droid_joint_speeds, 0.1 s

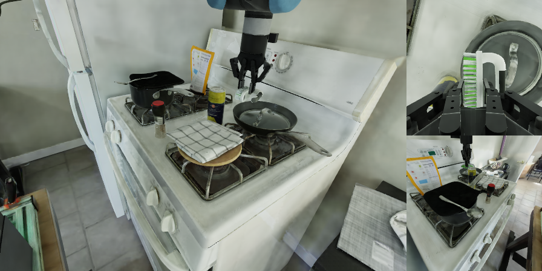R joints -185 -54 72 -107 -90 -27, 728 70 157, -1 0 -100, 38 -93 0, 25. Camera 245 -358 373, 50 67 -55, 82 -57 4

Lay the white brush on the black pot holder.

[0.27, -0.28, 0.24, 0.04, 0.00, 0.27, 1.00]
